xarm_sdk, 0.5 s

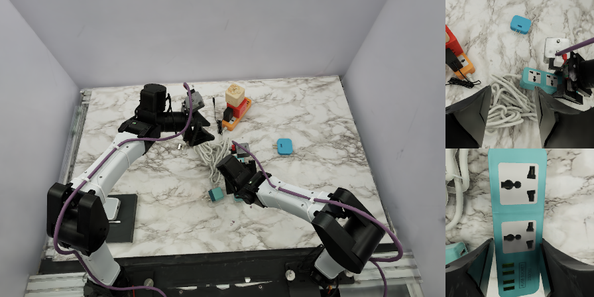R 300 -86 30, 58 3 -81, 8 -100 2, 55. L 414 6 205, 16 -93 -34, -96 -23 16, 52. Camera -3 -21 889, 45 -1 -89, -6 -100 -1
right.set_servo_cartesian([299.8, -86.5, 29.7, 178.8, -35.6, 5.3])
right.set_gripper_position(518)
left.set_servo_cartesian([414.4, 5.7, 204.5, 154.9, -68.1, -53.2])
left.set_gripper_position(498)

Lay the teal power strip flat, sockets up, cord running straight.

right.set_servo_cartesian([305.0, -111.8, 26.6, 179.8, -31.3, 19.1])
right.set_gripper_position(125)
left.set_gripper_position(506)
